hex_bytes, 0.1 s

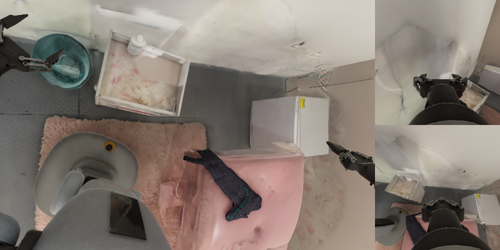R 720 425 -88, 7 88 48, 100 -9 3, 0. L -111 622 217, 64 30 70, 74 -2 -67, 103. Camera 1025, 41 91 -4, 91 -41 0

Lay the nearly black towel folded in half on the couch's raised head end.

8018878E083A7F784EFFF800800800800800800000
